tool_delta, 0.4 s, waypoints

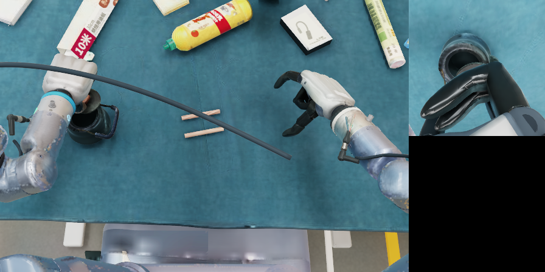R 159 732 376, -82 57 -7, -9 0 100, 96, tips -29 75 128, -37 158 129, -35 80 77, -48 80 63, -63 76 56. L -247 749 411, 8 100 -2, 23 0 97, 21, tips 11 100 102, 33 121 130, 34 76 83, 44 79 65, 61 78 58. Camera 854, 0 92 40, 100 0 0

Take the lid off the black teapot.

R500500500500500500505t500500500i500500500 L459580517502500521479i500500500
